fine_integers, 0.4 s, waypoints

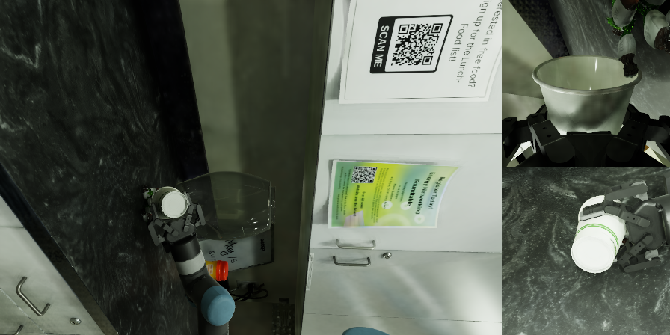R 630 -49 94, 50 84 -21, -56 13 -82, 72. Camera 185 573 369, 67 -74 -9, 6 -7 100
63031,-4928,9370,-15108,9534,283,7248

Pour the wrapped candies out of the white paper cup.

62627,-4857,9882,-14069,11081,1805,7225
